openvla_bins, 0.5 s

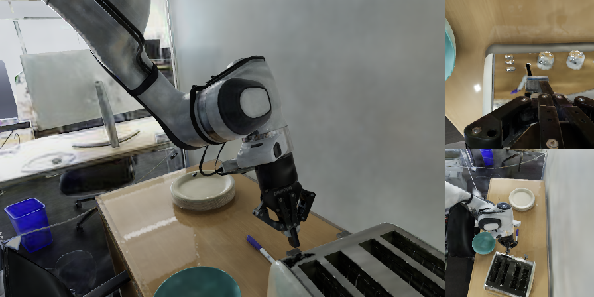R 135 175 545, 26 96 9, 92 -28 28, 0. Camera 525, -6 -93 -36

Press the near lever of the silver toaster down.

130 157 139 128 128 128 1
